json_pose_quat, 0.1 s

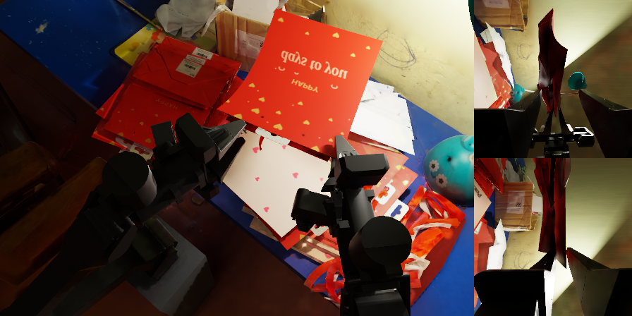R 291 54 305, 72 69 -3, 3 2 100, 11. L 207 184 309, 97 -23 -1, 1 0 100, 50. Camera -23 1 875, 32 26 -91, 63 -78 0
{"right": {"position": [0.291, 0.054, 0.305], "rotation": [0.272, 0.284, 0.659, 0.641], "gripper": 0.011}, "left": {"position": [0.207, 0.184, 0.309], "rotation": [0.554, 0.556, 0.443, 0.435], "gripper": 0.050}}

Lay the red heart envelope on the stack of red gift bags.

{"right": {"gripper": 0.000}, "left": {"position": [0.217, 0.182, 0.306], "rotation": [0.552, 0.555, 0.444, 0.435], "gripper": 0.048}}
